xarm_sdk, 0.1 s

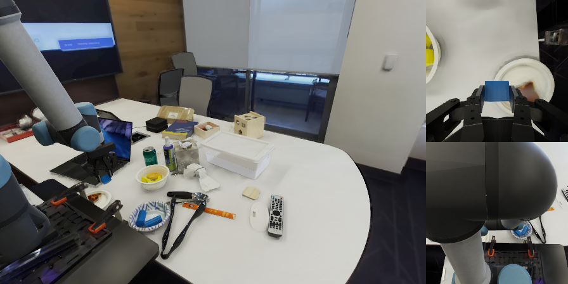R 330 138 129, 0 0 -100, -99 17 0, 33. Camera -52 -639 641, 75 48 -45, 52 -85 -4
arm.set_servo_cartesian([329.7, 138.0, 128.9, 180.0, 0.0, -99.9])
arm.set_gripper_position(334)

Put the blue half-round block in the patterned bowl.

arm.set_servo_cartesian([361.5, 23.1, 112.9, 180.0, 0.0, -99.8])
arm.set_gripper_position(1)
